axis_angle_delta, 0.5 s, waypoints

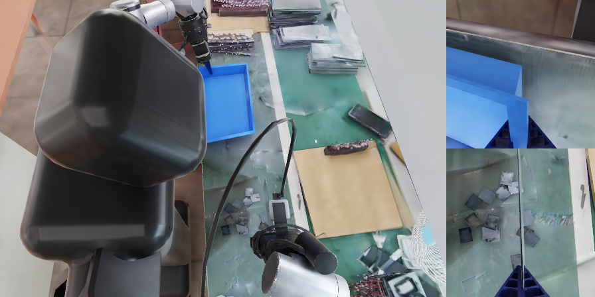R 292 -91 202, 0 50 -86, 100 0 0, 2. L 163 578 38, 22 -30 -93, -8 94 -32, 12. Camera 158 -204 948, 3 43 -90, 100 -7 0

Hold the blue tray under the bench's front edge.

right position: 0.0 0.0 0.0; gripper: 0.0
left position: -2.8 -3.7 3.2; rotation: -0.97 -0.22 0.08 8.6; gripper: 0.0
